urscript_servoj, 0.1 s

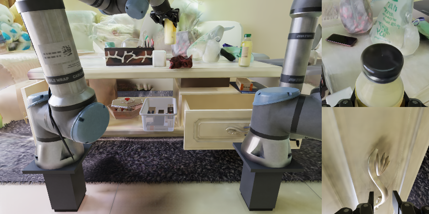R joints -131 -120 -150 -158 206 -138, 194 -376 111, 71 57 -41, -50 0 -86, 30. L joints -120 -80 -110 -24 95 -4, 456 -45 562, 75 -34 -56, -41 -91 0, 56. Camera -570 -3 493, 94 1 -33, 0 -100 -1
servoj([-2.2820, -2.0953, -2.6205, -2.7578, 3.6002, -2.4069]) # right
rq_move(169) # right
servoj([-2.0931, -1.4027, -1.9232, -0.4155, 1.6506, -0.0636]) # left
rq_move(93) # left

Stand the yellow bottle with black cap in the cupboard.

rq_move(170) # right
servoj([-2.0855, -1.1328, -2.1952, -0.4192, 1.6974, -0.0950]) # left
rq_move(211) # left
